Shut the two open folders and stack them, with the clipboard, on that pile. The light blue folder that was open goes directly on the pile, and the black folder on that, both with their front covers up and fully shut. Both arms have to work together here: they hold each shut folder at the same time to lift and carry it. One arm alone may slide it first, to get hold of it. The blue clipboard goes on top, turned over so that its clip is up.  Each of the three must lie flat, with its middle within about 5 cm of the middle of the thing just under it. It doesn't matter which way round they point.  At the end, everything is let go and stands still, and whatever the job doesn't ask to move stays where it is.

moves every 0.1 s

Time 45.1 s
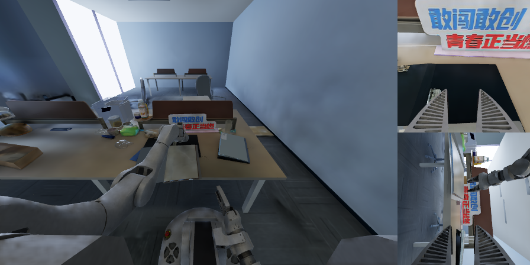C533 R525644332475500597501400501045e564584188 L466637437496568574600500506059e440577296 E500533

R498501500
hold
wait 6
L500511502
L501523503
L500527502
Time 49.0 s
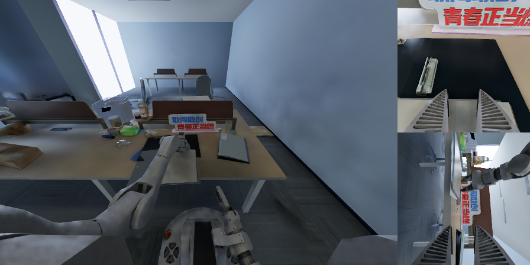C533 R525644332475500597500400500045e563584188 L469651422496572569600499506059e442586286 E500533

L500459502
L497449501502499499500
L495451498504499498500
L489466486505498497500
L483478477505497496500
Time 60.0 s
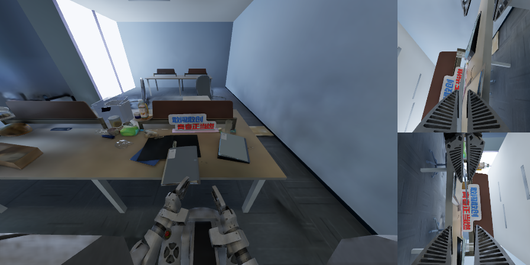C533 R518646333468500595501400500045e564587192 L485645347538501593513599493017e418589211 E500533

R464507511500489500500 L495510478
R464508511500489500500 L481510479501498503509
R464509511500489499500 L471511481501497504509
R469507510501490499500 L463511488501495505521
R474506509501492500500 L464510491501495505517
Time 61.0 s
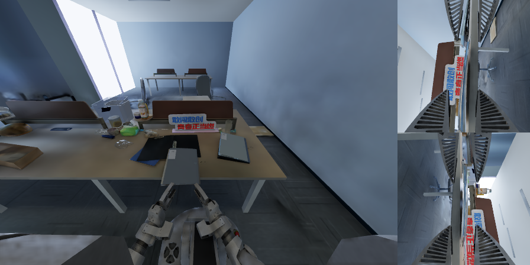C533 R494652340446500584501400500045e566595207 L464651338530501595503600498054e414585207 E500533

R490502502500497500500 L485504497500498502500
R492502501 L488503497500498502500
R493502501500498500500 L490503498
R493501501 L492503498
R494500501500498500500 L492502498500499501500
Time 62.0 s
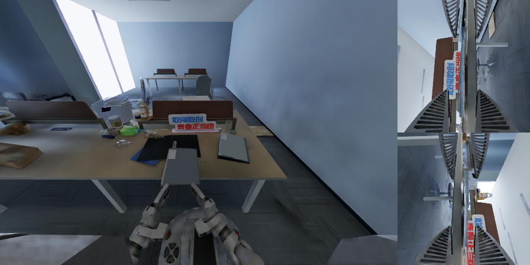C533 R489653341442500582501400500045e565597211 L457652337527501596500600499055e412584207 E500533

L498501499
L498501499
R498500499 L499501499
R498500499
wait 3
R499499508 L499499508
R498498515500499500500 L498498515
R499498517 L498497518
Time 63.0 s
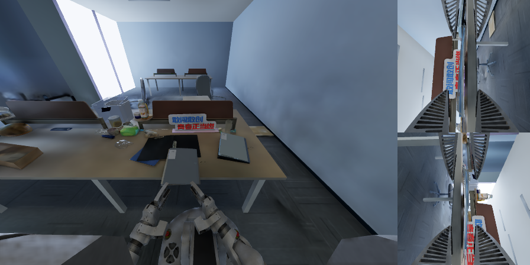C533 R488653343441500581500400500045e565597213 L456652339526502596500600498055e412584208 E500533

R501498511 L499498511
R501499509 L500498509
R501499510 L500499510
R502499510 L500498510
R502500508 L501498509
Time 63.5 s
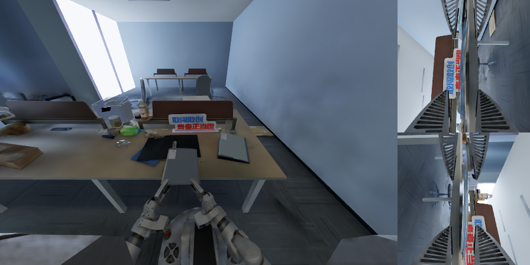C533 R488652348441500581500400500045e565598216 L455651344526501597500600499055e412585210 E500533

R502500508 L501499508
R502500508500500500500 L501499507
R502500508 L500499507
R502500507 L501499507
R502499505500500500460 L501499505500501500460
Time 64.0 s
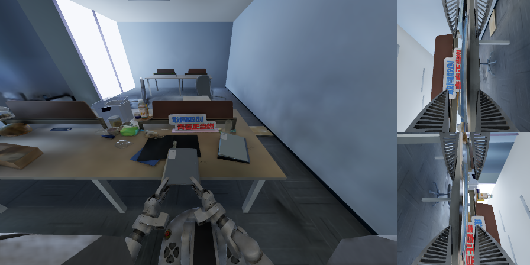C533 R487652350440499580500400500035e564599219 L455651347526501596500600499046e412586212 E500533

R502500503500500500460 L501500502500501500460
R503500502500501500475 L501500501500500500462
R504502502499501500492 L501499501501500500484
R503502501499501500492 L501499501500500500485
R503502501499501500492 L501499501500500500485
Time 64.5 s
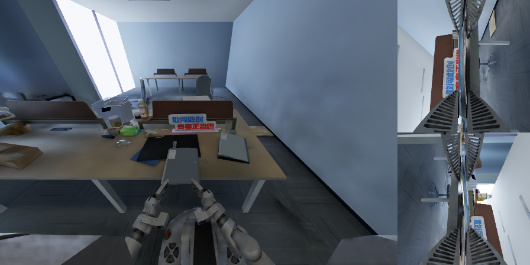C533 R487651351440499580501400499009e564599219 L455651347526501596500600499015e412586212 E500533

R503502501
R503503501
R502502501
R502502500
R502502500
R502502501
R502502501
R502502500
R502484504 L500482504
R502466508 L500464508
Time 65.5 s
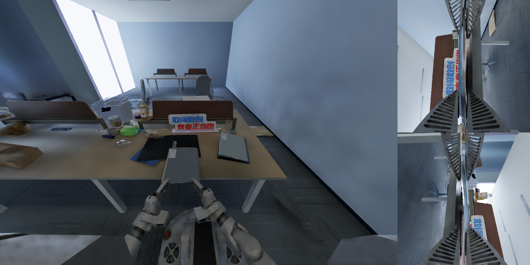C533 R487647352441500580501400500009e565599218 L455647349527502596500600498015e411585211 E500533

R501454509 L500452508
R500453508 L499452508
R501472504 L499470504
R501490500 L500488500
hold
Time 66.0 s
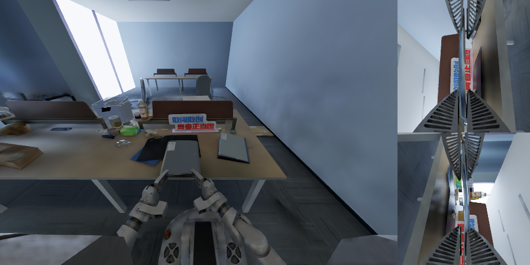C533 R487634355441500580501400500009e569597214 L455633351527502596500600498015e408580206 E500533

L499498501
L499498501
L498498501
L499498501
L499498501
L499499501
R514497506 L512497507500501501490
R527495511500502500492 L525494514500502501490
R530494512 L528492517500503501490
R530495512500503500492 L528492517
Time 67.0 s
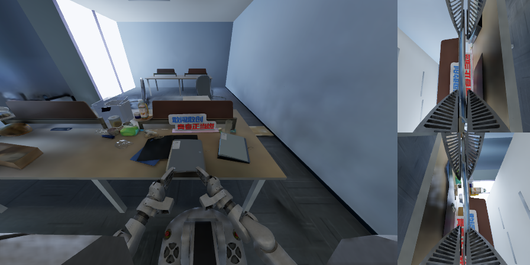C533 R497633359442500582501400501009e573597214 L465632355530503595499600497015e409582209 E500533

R532495513500503500492 L530492518500502501490
R530495511500503501492 L528492518501502501490
R529495511500502501492 L528492518501503501490
R531495512500502501492 L529493519500503502490
R528495511500502500492 L527493518
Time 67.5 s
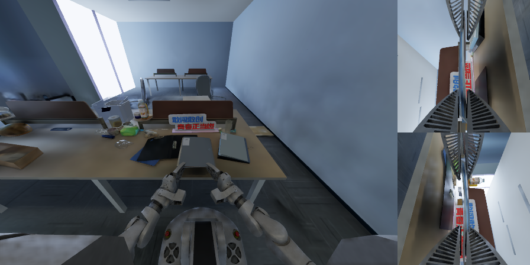C533 R511631364446500584503400502009e577597216 L479630362534504594498600496015e413587214 E500533

R528496511500502500492 L527493518500501502490
R530496512499502501492 L529494519500502502490
R527497511500502501492 L526494518
R527498512500502501492 L526495518500502501490
R530499513500502501492 L529496519500502502490
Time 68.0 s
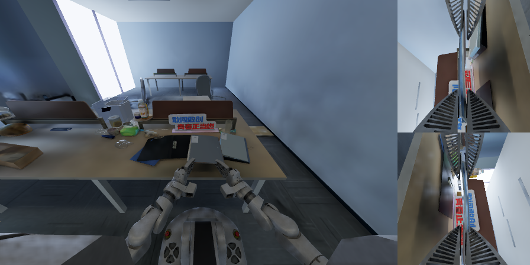C533 R527630371450500587505400503009e582596218 L495628370538507592496600495015e419593223 E500533

R527498511500502501492 L526495518500502502490
R527499511500502501492 L526495518500502502490
R529500512499502501492 L529497519500502502490
R526500511500502501492 L525497518500502502490
R526501511500502501492 L525497519500502502490
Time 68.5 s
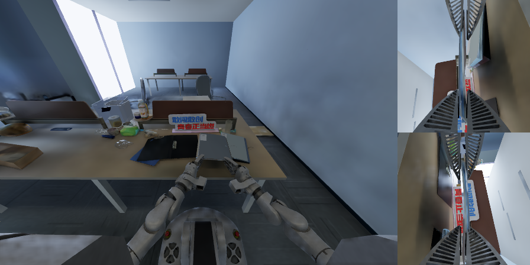C533 R541630377454501589508400505009e586596222 L509628377542509590493600493015e425597232 E500533

R529502512500503502492 L528498520500502503490
R525501511 L525497518501502502490
R525501511500502501492 L525497518500502502490
R529502513499502502492 L529498519500502503490
R525502511 L525497517500502503490
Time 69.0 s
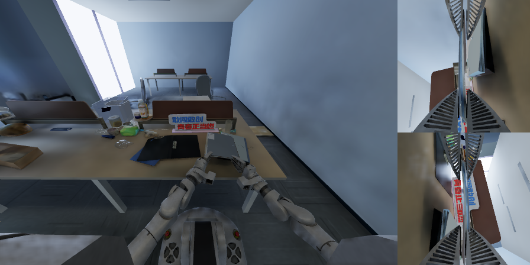C533 R555632382458501591511401506009e589596227 L523629384546512588489599492015e432599243 E500533

R525502511500502502492 L525498518500502502490
R529503512500503502492 L529499519500502503490
R526502511 L525498517501502502490
R526502512500502501492 L525498517501502502490
R529504513500503502492 L529500519500503503490
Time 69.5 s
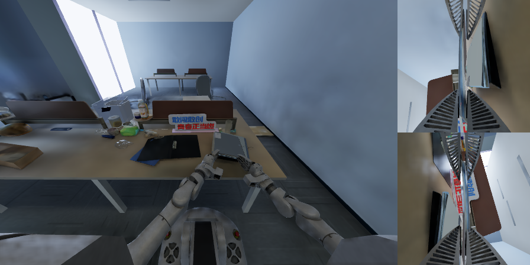C533 R568635387462501593515401507009e591596234 L536630391549515586485599492015e439599253 E500533

R522502510 L522498515500502502490
R518504508500501501492 L518501513501501502490
R520510508500501501492 L520506512500501502490
R518514507500501501492 L517510511
R513515505 L512512509501501501490
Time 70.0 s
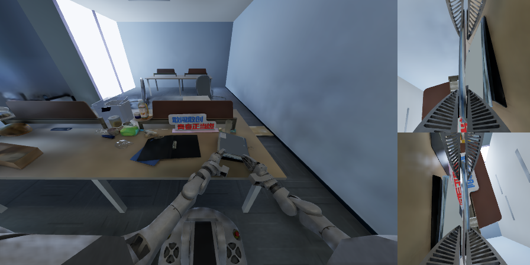C533 R578639391465500594518402507009e592595241 L546634396551516584483598491015e445598262 E500533

R506511502497501499514 L505508506
R502505501494500498513 L501503504
R503501490493500497511 L500501502
R505496480494500497500 L500502501
R505498475496499498500 L500506500502500500490
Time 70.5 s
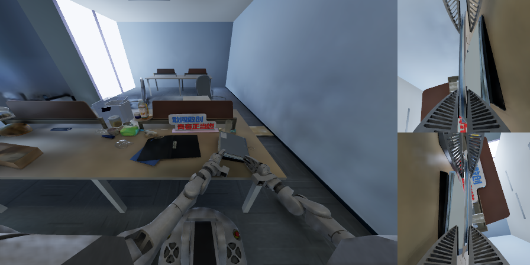C533 R581641389466510594514402516020e595594236 L547635397551516584483598492015e446597264 E500533

R504500477 L501509500503500500490
R503499481499499500500 L501509499503501500490
R500496486 L502507499
R498497493 L502508499503501501490
R498498498 L503509498503501500490
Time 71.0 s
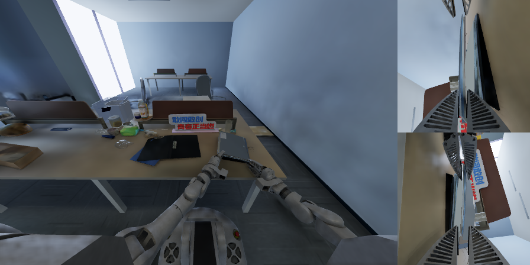C533 R583642381466513593513403519020e598592229 L546639397552510585484599497015e448597266 E500533

R497496500 L503509499503501500490
R497496500 L503507499
R497496500 L503506499502501501490
R497496500 L502505498499501503514
R498497500 L502506497495500504508
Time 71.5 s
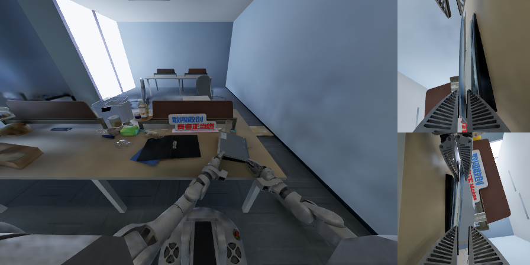C533 R583642381465513593513403518020e598592229 L546640397552509585484599499018e449596267 E500533

R499498500 L501506494492500505517
L500508491491501506511
L500508492494501505508
L501508495498501503500
L502504497
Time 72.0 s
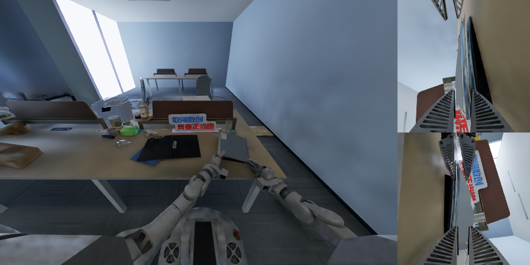C533 R583641381465512593513403518020e598592229 L546641396551519584479597491031e446597264 E500533

L502504498
L502503498
L502503498
L502503498
L501503498
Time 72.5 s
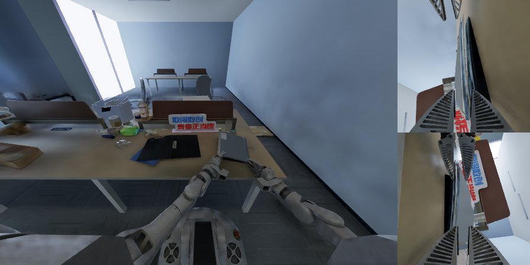C533 R583641381465512593513403518020e598592229 L546642396551519584478597491031e446597264 E500533

L501502499
hold
hold
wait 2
R494500489 L492499488
R488500477501501499500 L483498475
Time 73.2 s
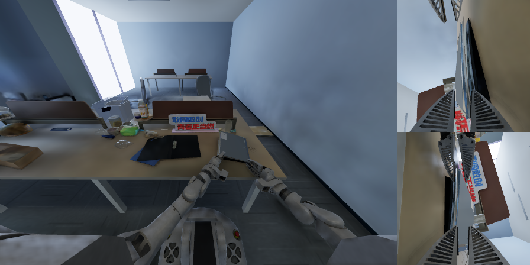C533 R581641379465512593513402517020e598592227 L545641393552519583478597492031e444598262 E500533

R485502475 L472498477
R483505477501501498500 L464497487
R488502485 L471497494
R489502487501501499506 L472495497498500499500
R487502486501501499506 L468492501498499498500
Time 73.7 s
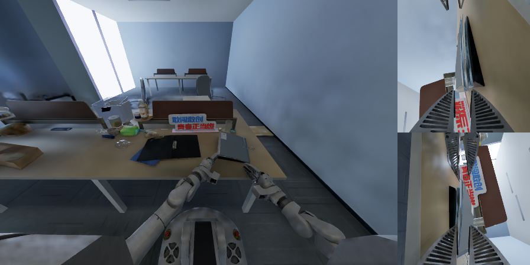C533 R574641371466510594512402515023e595591217 L531638389552520583478597490031e433598253 E500533

R486503485501501499500 L465491503498499499500
R485503484502501498500 L466492500495498496500
R483503483 L464490499493496494500
R487502486 L474494497494497495500
R486502485501501499505 L474494496492496493500
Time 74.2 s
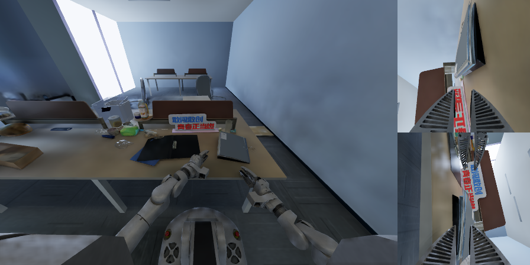C533 R567642364467509594510401513026e591590210 L514633389549523584487597481031e424596247 E500533

R483502482502502498505 L468492497489494490500
R487502486 L478493497493495492500
R488501486501501499500 L479494495493495492506
R485501483502501498500 L470493496489493490506
R488502486 L477493498492495493500
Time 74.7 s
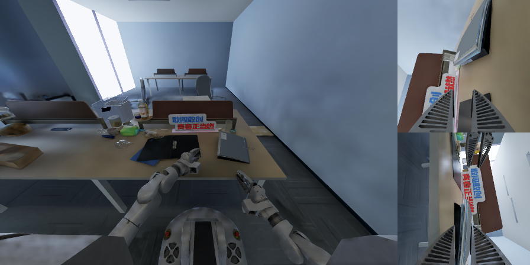C533 R560642357468507595508401510029e587589204 L502630389545529584502594466036e422596241 E500533

R488502486501502499505 L478494499493494492500
R483501483502502498505 L470493500490492489500
R479502479502501498506 L466493502489490487505
R481501479502501498500 L468494503489489487505
R481501479502502498500 L471497505489488488505
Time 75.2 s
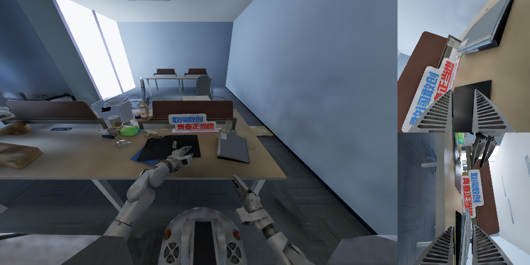C533 R551643349470505595505400506036e582588197 L488627389540535585523585454040e423596236 E500533

R481501479502502498500 L473497507490488488500
R481502479502502499505 L475499509490488487500
R481502479502502498505 L477499512491487487500
R481503479502502498505 L480500515492487488500
R482503479502502498500 L482502516492487488500
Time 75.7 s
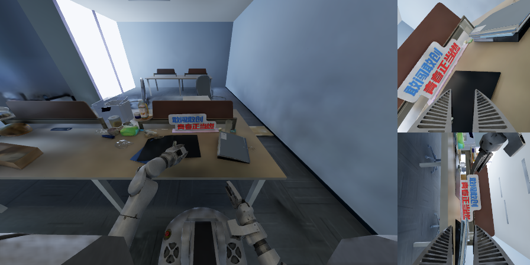C533 R540643338472501596503400502041e574585191 L476627394529542586549570448042e431599237 E500533

R482503479502502498500 L482503517492486488506
R482503479501502498500 L484504517492486487506
R490503487 L484505518493485487505
R499502495 L484506518493485488500
R502501499 L484505518494485488500
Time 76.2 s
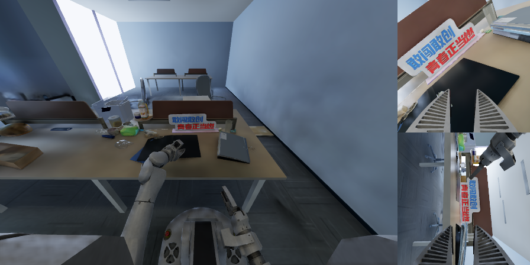C533 R533644331473500596501400500042e569584188 L468630402518549585573551455049e442601245 E500533

L483504518494485488500
L484505518494485487500
L485505518495485487500e512496525
L487505518495485487506e509495526
L484506517495485488506
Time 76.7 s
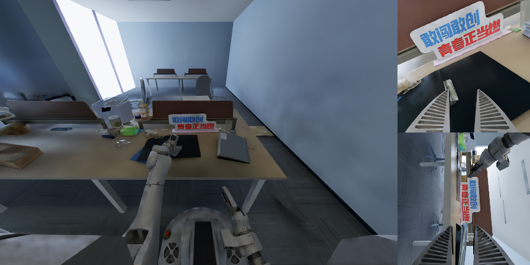C533 R533644331474500596501400500042e569583188 L458633412506555583592529475052e450599258 E500533

L485505518496485488505
L489505518496485487500
L496502511497491492500e500494518
L498501509498492493500e495495516
L486506508497490493500
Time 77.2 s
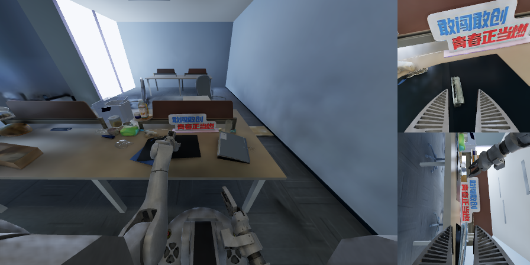C533 R533644331474500597501400500042e569583188 L453635418499558581599514491055e454596267 E500533

L488505509497490493500
L499501507499495495500
L501501505499496495500e493497508
L497503504499495495500e490497508
L491504504498495497500
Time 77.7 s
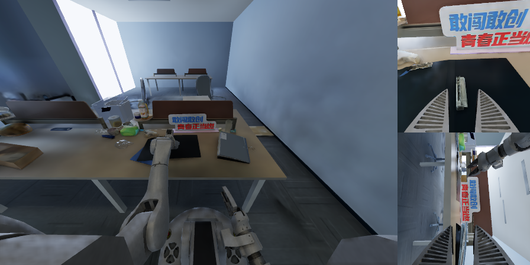C533 R533644331474500597501400500042e569583188 L449636422494560579600505503055e455594272 E500533

L494504503498496497500
L498503503499496497500
L499503503499496496500
L499502504499496496500e493497507
L500500504499497497500e488498506
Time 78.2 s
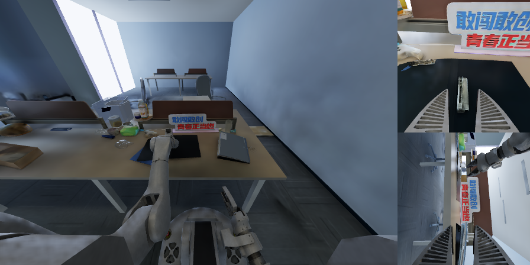C533 R533644331474500597501400500042e569583188 L448637424493562578600499510055e455593275 E500533

L496502500
L498502499
L500502499
L500502498
hold
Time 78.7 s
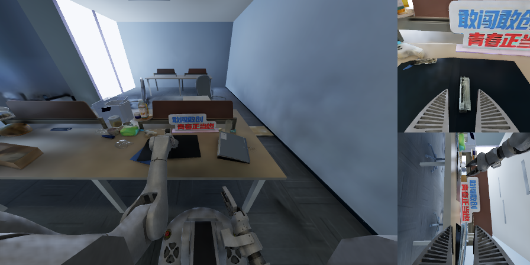C533 R533644331474500597501400500042e569583188 L447638424492563578599499511055e453592276 E500533

hold
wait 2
L500507508
L500514514
L500509513
L499507511e488497506
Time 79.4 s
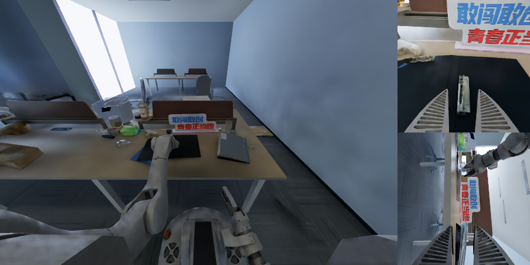C533 R533644331474500597501400500042e569583188 L448642427492563577599499511055e452591279 E500533

L499508511e486497506
L495509510
L498505508
L500503507501501500494
L499504506501501500494
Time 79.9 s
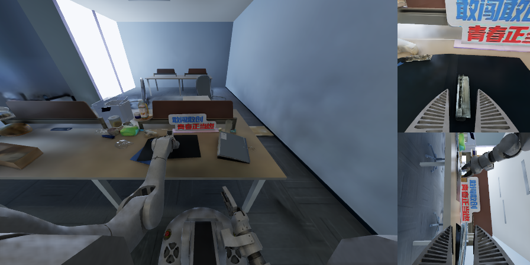C533 R533644331474500597501400500042e569583188 L447647430492563577599499510051e448590281 E500533

L499504505
L500503505
L500503505e491497503
L500503505e490497504
L496502504
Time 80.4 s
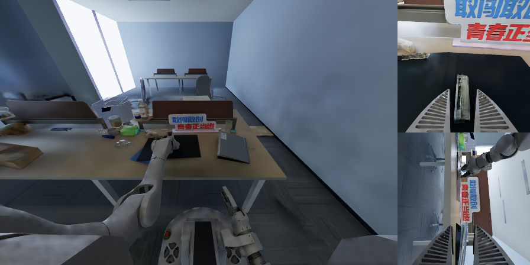C533 R533644331474500597501400500042e569583188 L447649432493563577600499510049e446589282 E500533

L498500503501500501460
L499499502501500501460
L500499501500500500469
L500500501500500500476
L500500501500500500476
